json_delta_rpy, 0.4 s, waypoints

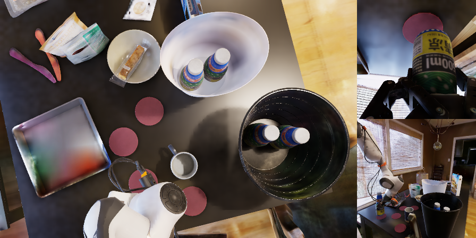R 299 137 108, -32 51 -79, -87 -49 4, 67. Camera 519 -25 1153, 8 -3 -100, -2 -100 3

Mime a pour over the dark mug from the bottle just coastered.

{"arm": {"position": {"x": 5.9, "y": 6.8, "z": -24.6}, "rotation": {"roll": 3.3, "pitch": -0.8, "yaw": 0.3}, "grip": 0.33}}
